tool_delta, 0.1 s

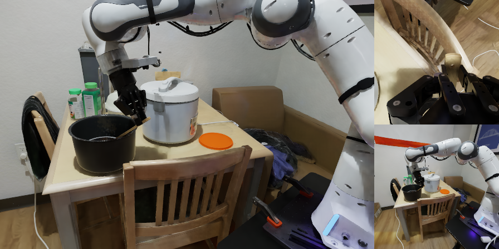R -131 291 678, 42 89 -19, -40 -1 -92, 24. Camera 506, 2 40 91, 100 -5 0

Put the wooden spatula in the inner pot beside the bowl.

R480500499500495502476
